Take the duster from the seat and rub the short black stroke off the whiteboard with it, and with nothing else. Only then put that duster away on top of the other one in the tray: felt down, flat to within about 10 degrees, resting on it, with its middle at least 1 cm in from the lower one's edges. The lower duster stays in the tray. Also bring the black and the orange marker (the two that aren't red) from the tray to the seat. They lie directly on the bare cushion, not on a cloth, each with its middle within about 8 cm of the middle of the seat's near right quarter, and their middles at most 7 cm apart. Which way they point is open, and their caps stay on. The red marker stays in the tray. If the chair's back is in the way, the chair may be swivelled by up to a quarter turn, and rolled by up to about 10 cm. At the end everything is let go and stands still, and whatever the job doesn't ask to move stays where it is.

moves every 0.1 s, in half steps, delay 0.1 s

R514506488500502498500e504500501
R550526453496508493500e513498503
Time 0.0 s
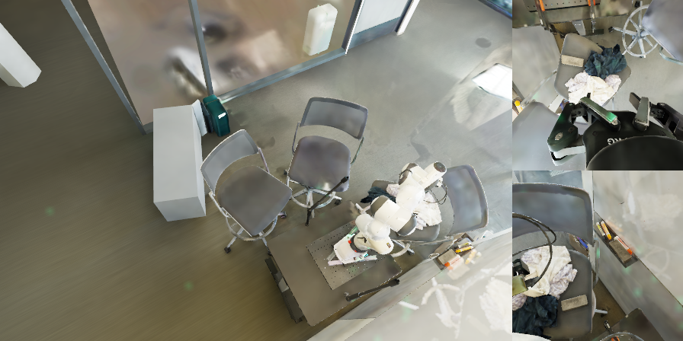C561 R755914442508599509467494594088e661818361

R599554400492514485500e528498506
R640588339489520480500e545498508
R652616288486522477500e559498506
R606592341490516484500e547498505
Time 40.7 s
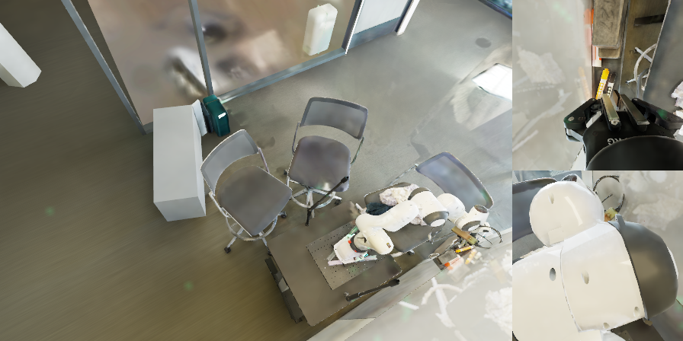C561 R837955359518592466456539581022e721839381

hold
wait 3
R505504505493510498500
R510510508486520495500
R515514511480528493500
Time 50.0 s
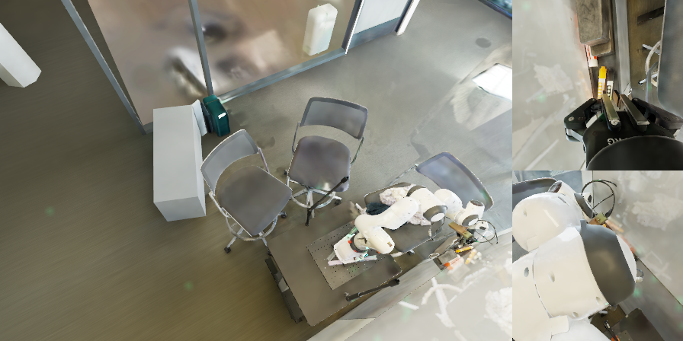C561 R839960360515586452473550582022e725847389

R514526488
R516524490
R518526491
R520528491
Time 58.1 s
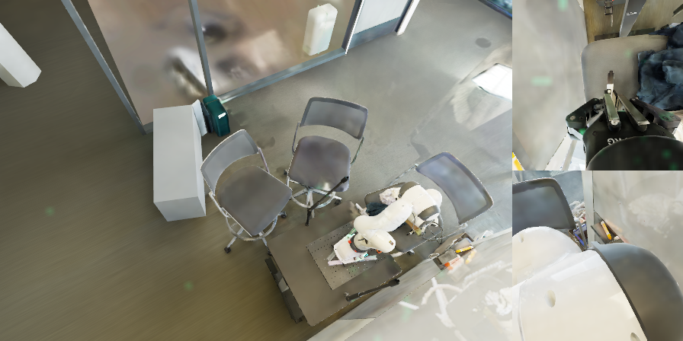C561 R775989390508598481464520591014e708832387

R476568512
R495558503
R503552497
R509538496
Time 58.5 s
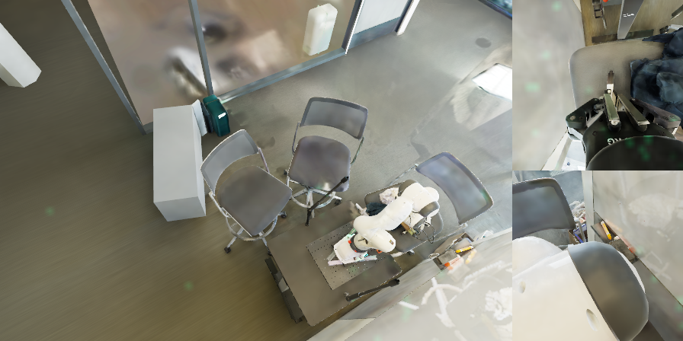C561 R770997392508598481463521591014e710835392

R514530497
R516520498
R516516498
R514514499500504500514
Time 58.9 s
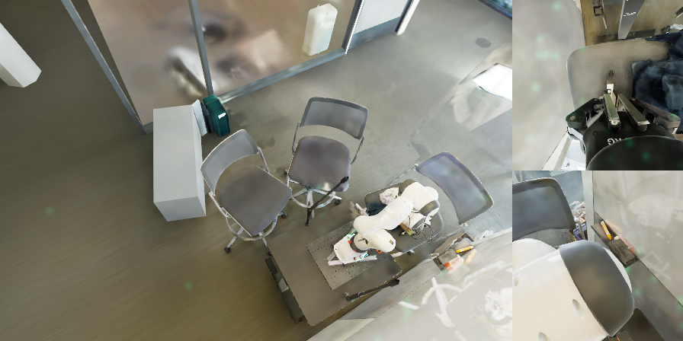C561 R770999392508598481463521590014e712837394

R512512499500504500512
R512512499500504500512
R510512500500502500506
R507492502
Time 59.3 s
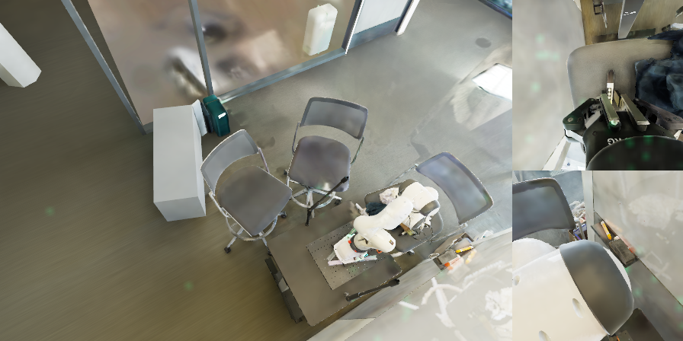C561 R771999392508598481463521591026e712838394

R503470505
R510428506500502502496
R514390505
R522358499
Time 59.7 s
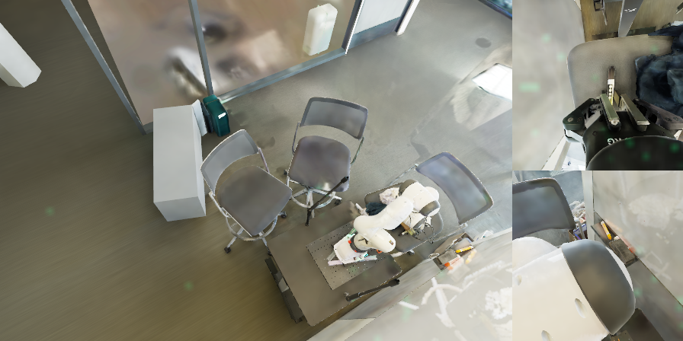C561 R774995393509598481465521591022e710835391

R529340491
R514376488
R497420488
R483460490499494504500
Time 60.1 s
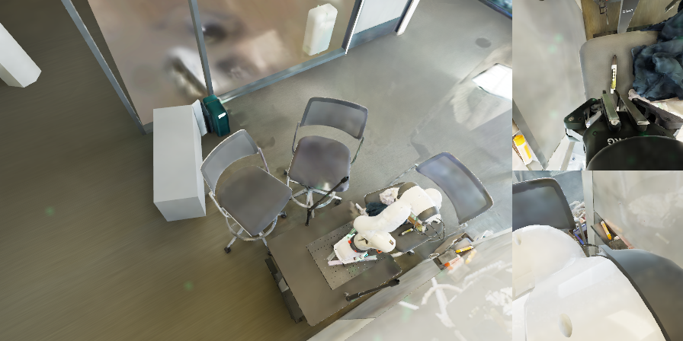C561 R780977393509598482467520592022e702828383

R479486489497494505500
R479494491497496503500
R486494493
R493492498
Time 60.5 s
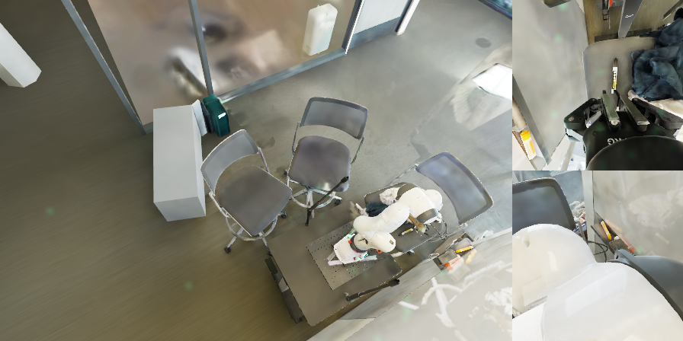C561 R778976391508598480464521591022e700826380

R498492500
R502494501
hold
hold
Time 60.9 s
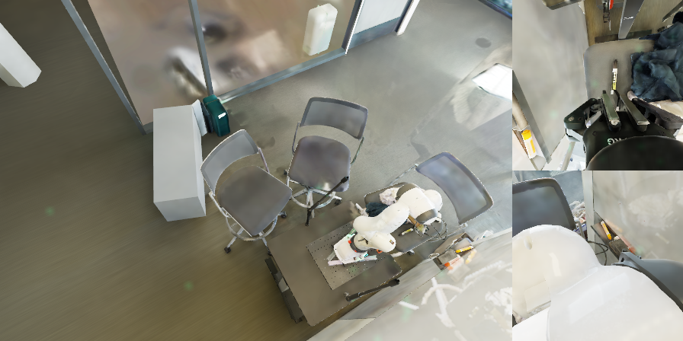C561 R777975392508598481464521591022e699825380

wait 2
R517498496e507504502
R560486483497496497500e521508501
R621466463492492494500e539518499
R684446435486488493500e563528495
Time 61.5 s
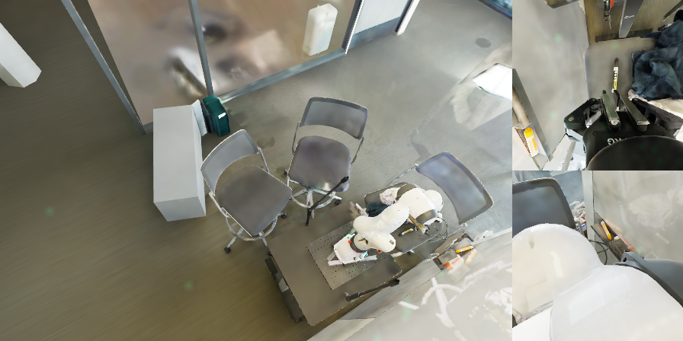C561 R782973390510598480464522590022e700826378

R728432406482486492500e586542489
R749430380478484493500e603554485
R683464413483488496500e589548493
R671472409484488500500e593554486
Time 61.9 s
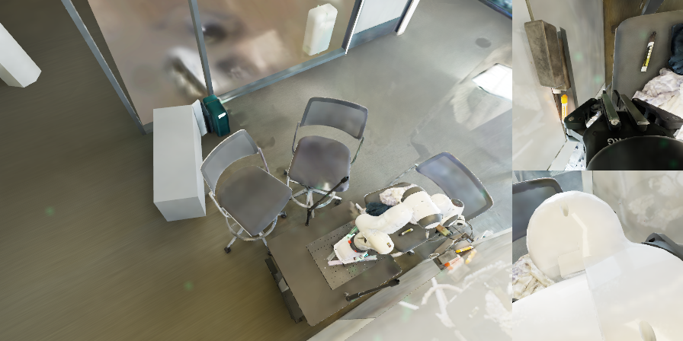C561 R813957373517595472461532586022e707828374

R657476409484490502500e591558478
R650472404486490501500e588556471
R621482421490492500500e574550474
R580502456494494501500e556540484
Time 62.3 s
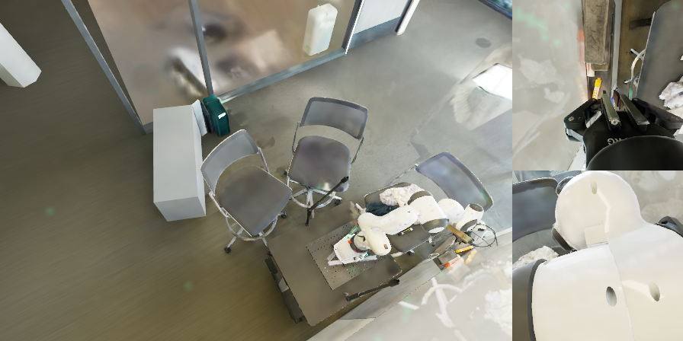C561 R832949357519592466459539582022e715832371

R545520491499496504500
R526530514501496504500
R519530518501494504500
R516530515501496504500
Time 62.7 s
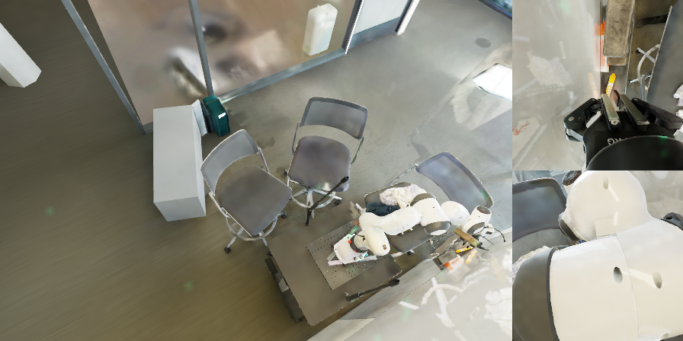C561 R835948355519592465459540582022e718835369

R515528511
R514524507
R511518503
R508508500
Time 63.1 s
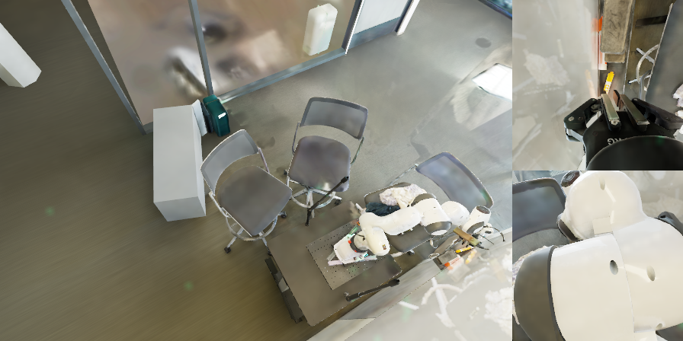C561 R837952356518592465457540581022e720836369

hold
R499496502
R497496503
R495496503
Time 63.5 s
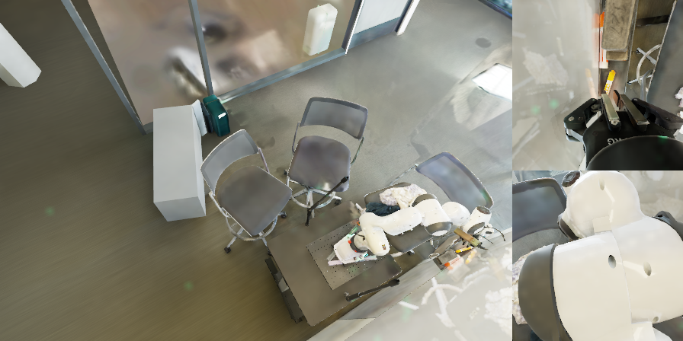C561 R838952356519592465457540581022e721837369

R494498501
R494498501
R494498501
R494498501
R494498501
R494498501
R494496501
R494496501
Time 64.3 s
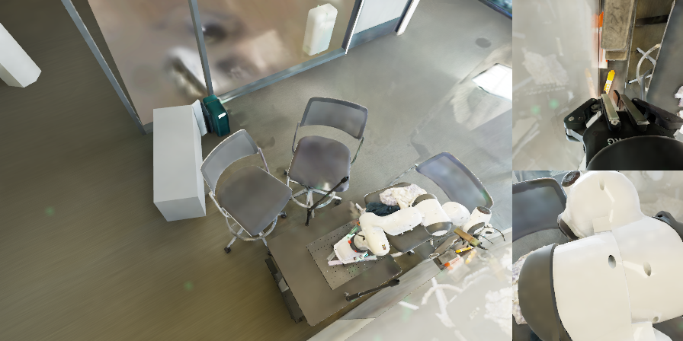C561 R838952356518592465457539581022e721837369

R494498501
R494500501
R494502501
R496502501
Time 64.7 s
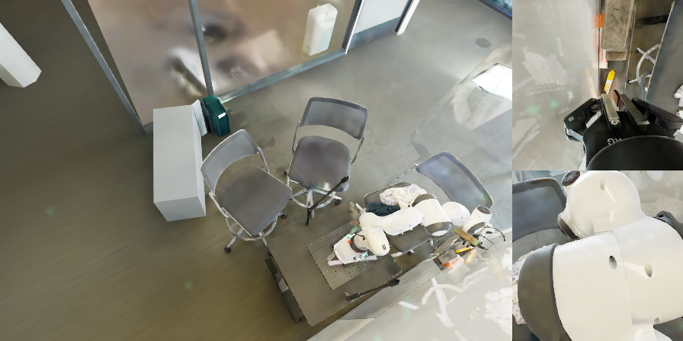C561 R838952356518592465457539581022e721837369

hold
hold
hold
hold
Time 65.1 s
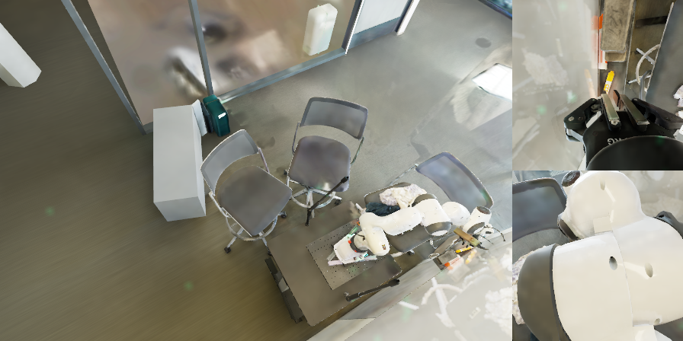C561 R837952356518592465457539581022e721837369

hold
hold
R501510496498514499500
R502520493495526497500
R504528491493540498500
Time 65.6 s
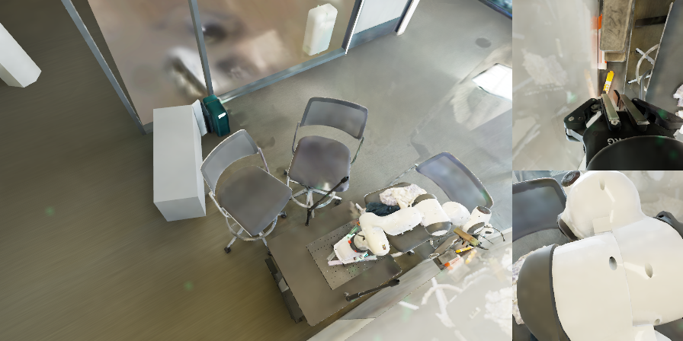C561 R836952356517592464460539583022e721837370

R512536489491546496500
R520542489491534496500
R526546490493522498500
R527546485495512497500
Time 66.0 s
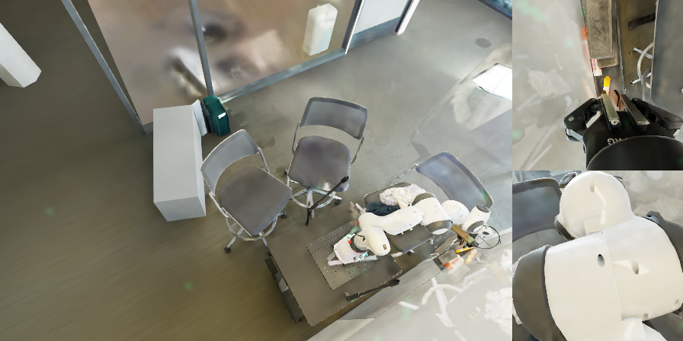C561 R834956355511591460474541587022e723839372

R528542481495508497500
R529530485495506497500
R532526486497506497500
R532526488497504495500
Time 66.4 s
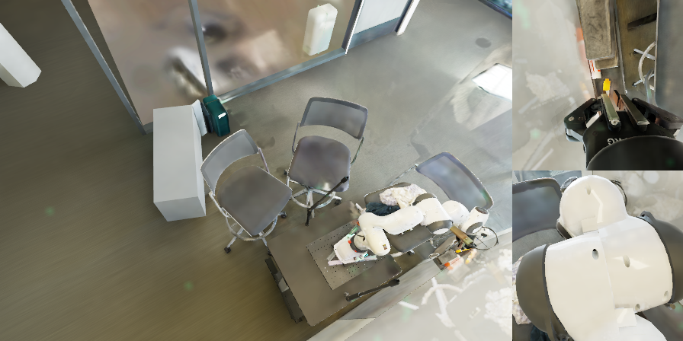C561 R834960354509591459475542587022e725841372

R530524489499504494500
R530526489499504494500
R530528489499504494500
R531530491499504494500
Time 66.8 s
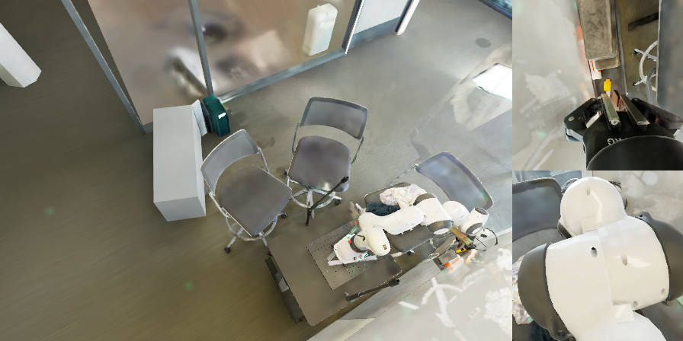C561 R834962353509591459475542587022e726842372

R529532493499504494500
R529528493499504494500
R530524495499502494500
R530524495499502494478
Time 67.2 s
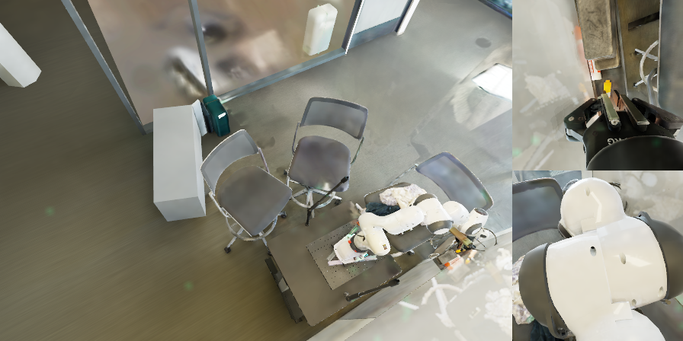C561 R834963352509591459475542587022e727843372

R530524495499502494478
R528526495499502494480
R525530500499502496489
R521534501
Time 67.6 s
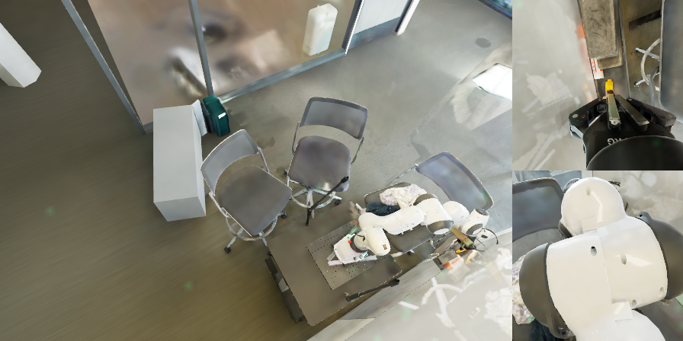C561 R836962352510590459476543587000e727843372

R520532499
R518530498
R518530498
R518530498
R518530498
R518530498499502496522
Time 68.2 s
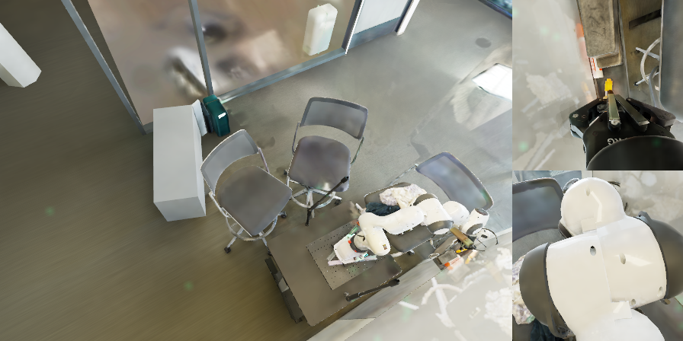C561 R836962352510590459476543587000e727843373

R518530498499502496522
R518530498499502496520
R516526498500502498512
R517500496
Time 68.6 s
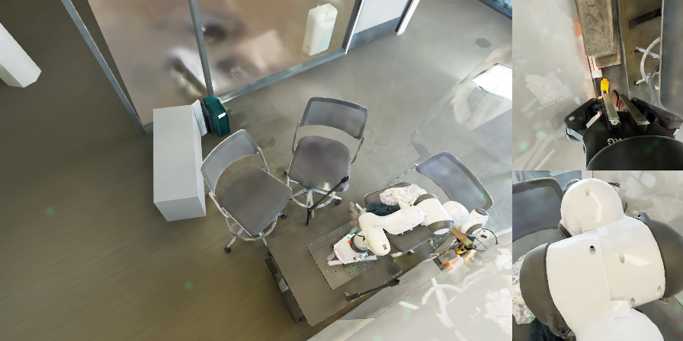C561 R836963352510591459476542587022e727844373

R517474494
R516474500
R512478507
R505490505
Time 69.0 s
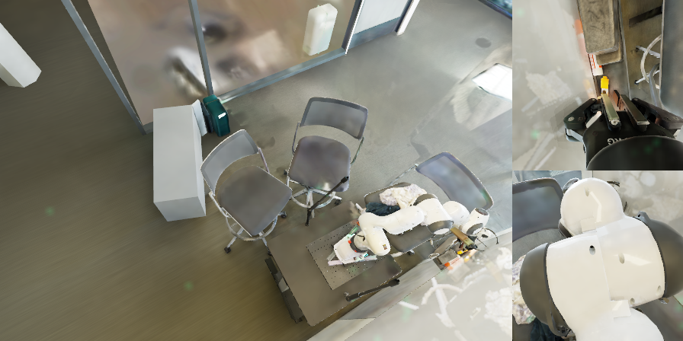C561 R838962353511590459477543587022e727844373

R500500502
R500504498
R501508494
R502512493
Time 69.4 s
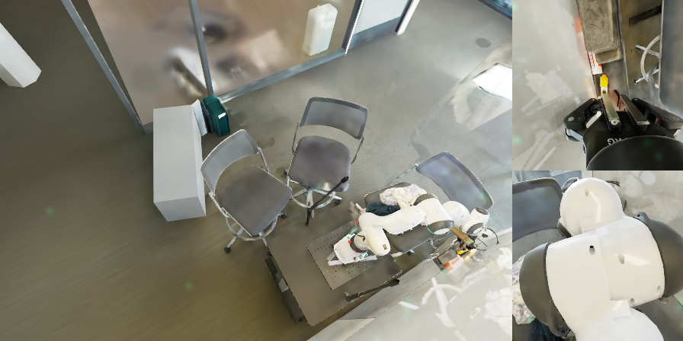C561 R838962353511591459477542587022e727844373

R502514491
R503516489
R505516486
R507518488
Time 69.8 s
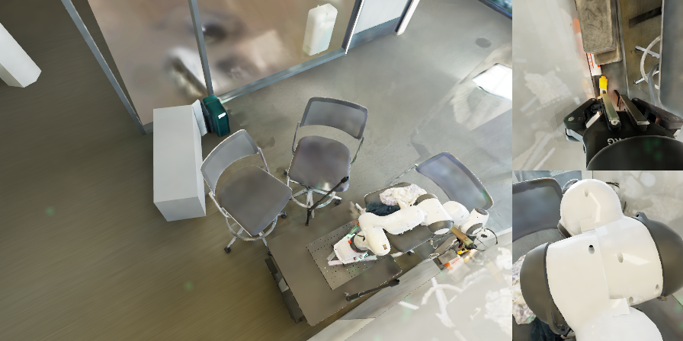C561 R837963353510591459476542587022e728844373

R508518490
R508518490
R508518490
R508518492
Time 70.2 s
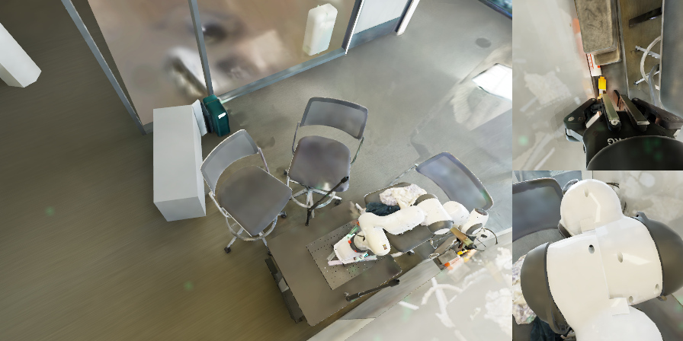C561 R837964353510591459476542587022e728844373

R508518490
R508518490
R508518492
R508518492
R508518492
R508518492
R508518492
R508518490498502499478
R508518490498502499478
R506518492498502499480
R506520492498502499489
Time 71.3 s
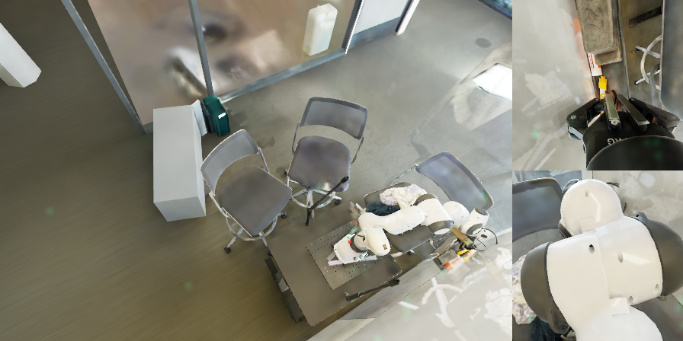C561 R837964352510591459477543587002e728845373

R509512494
R511504495
R509504496
R509504496
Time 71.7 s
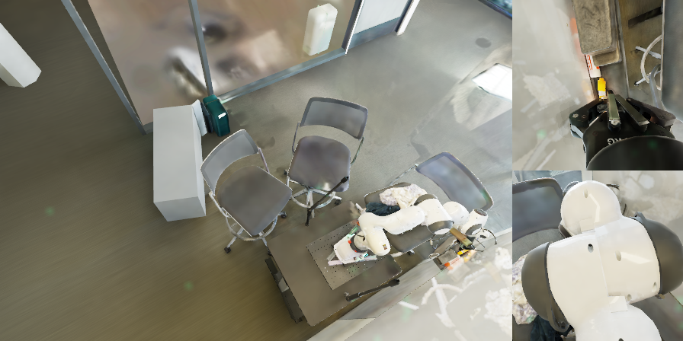C561 R837965352510590458478543588000e729845373

R509504496
R507504496
R505504497
R503504497
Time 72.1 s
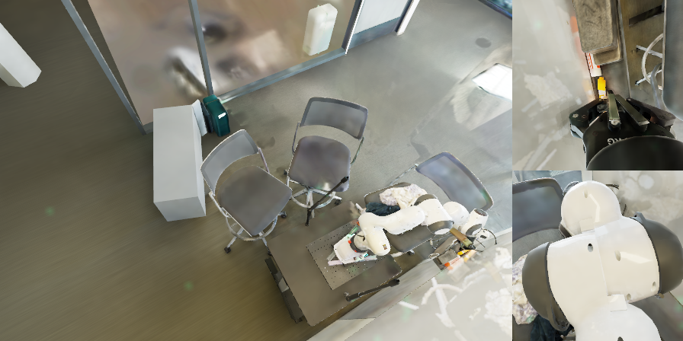C561 R838965352510590458478543588000e729846373

R503504497
R503504497
R500488502
R498472507
R493458506496490499500
R486444503491482498500
R479444497491478496525
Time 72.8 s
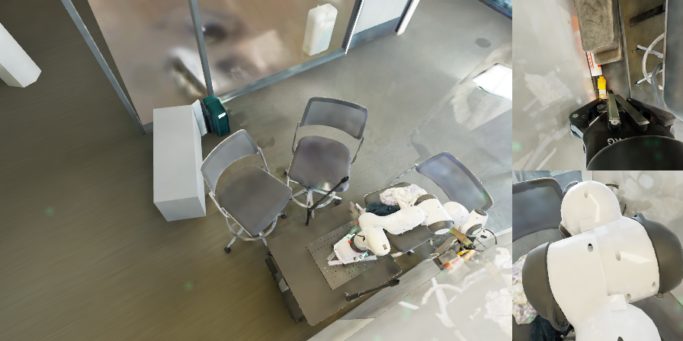C561 R839964352512589457476545586000e728845373

R467452492491478498525
R459462485494482499523
R457470486494484499514
R463472490496486501506
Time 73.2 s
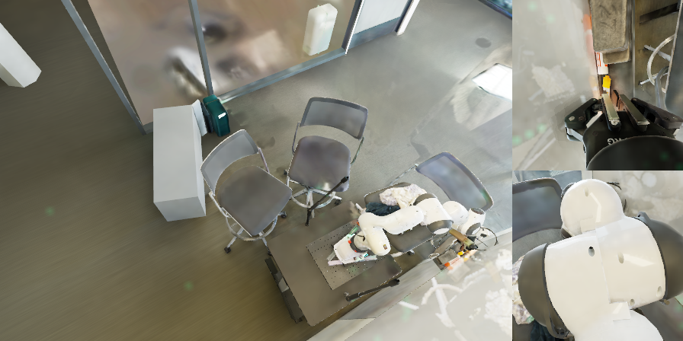C561 R838962350517587454470549582025e726843373

R466476494498490500500
R468480495500494500500
R468482493
R472480494
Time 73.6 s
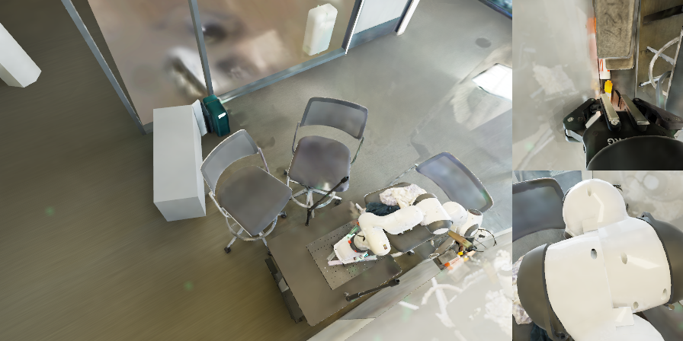C561 R836963348518587454468549581025e725841372

R475476498
R478472503
R481472505
R481472505
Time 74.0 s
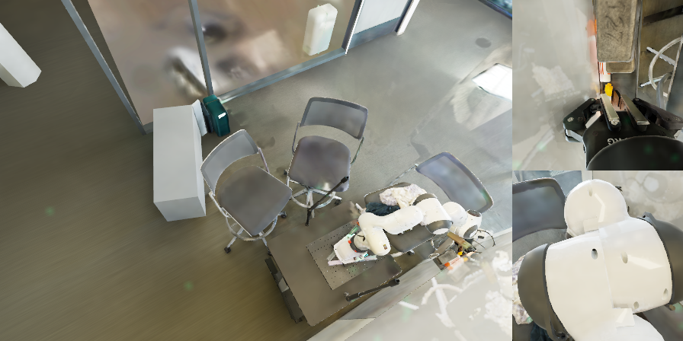C561 R835963348518587454468549581025e724841372

R483474504
R486480501
R490488500
R496496499
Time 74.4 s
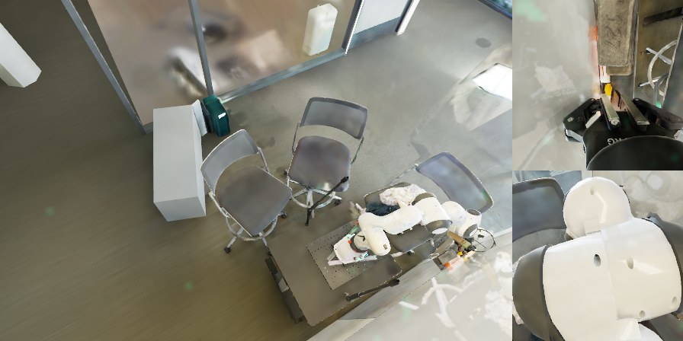C561 R832959348519587455467549581025e722838372

hold
R504506499
R506504499
R506504499
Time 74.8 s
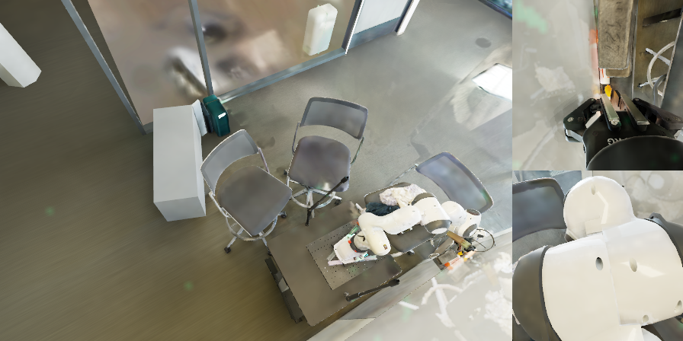C561 R832959348519587455467549581025e721838372

R506504499
R506504499
R506504499
R506504499
R506504501
R506502501
R508502500
R508500500
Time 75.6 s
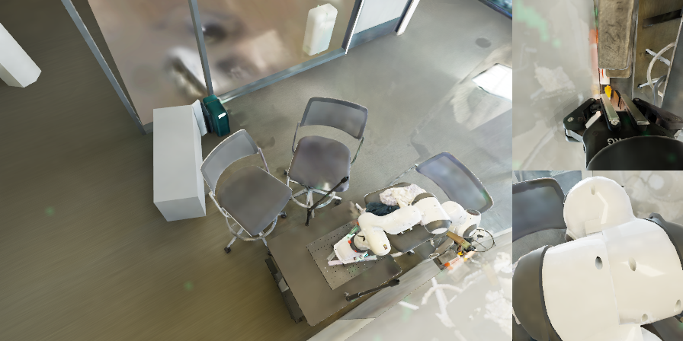C561 R832960348519587455467549580025e722838372

R506500501
hold
hold
hold
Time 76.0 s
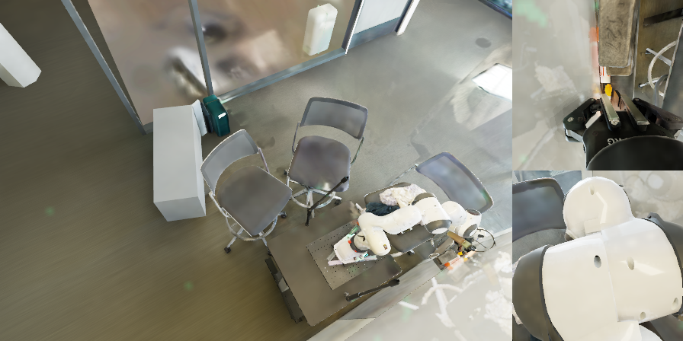C561 R833960348519587454467549580025e722839372

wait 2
R500504498
R503508497499500502500
R505514495
R504516493
R504518491
R504516491
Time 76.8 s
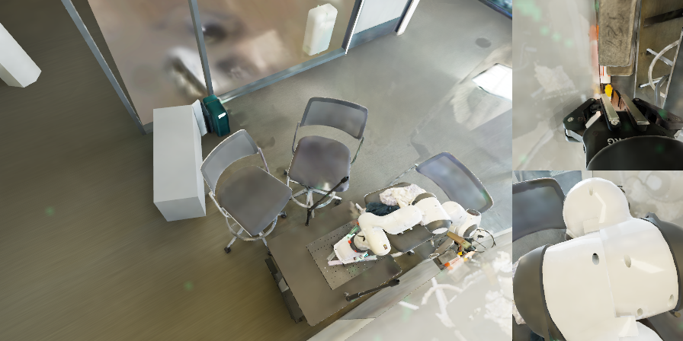C561 R833962347519587454466550580025e723840372

R504514491
R506514492
R505516495
R505518497
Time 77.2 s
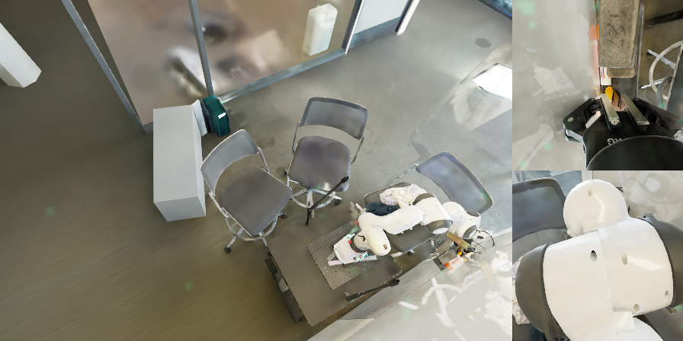C561 R833964346518586453466550580025e724841372

R506514499
R504514499
R504514499
R502514500
R502514500
R502514500
R502514500
